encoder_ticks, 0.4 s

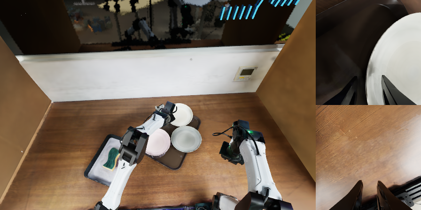R joints -19 71 60 -75 2 17, 195 -318 151, 6 -5 -100, -57 -82 1, 19. L joints -34 144 119 -29 -7 -55, 530 -72 27, 53 -20 -83, 30 -87 40, 31. Camera -69 26 889, 65 -3 -76, -6 -100 -1
1828,2855,2725,1196,2067,2241,19,1666,3691,3397,1713,1966,1427,31

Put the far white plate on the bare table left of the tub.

1828,2855,2725,1196,2067,2241,20,1667,3691,3400,1711,1968,1429,0
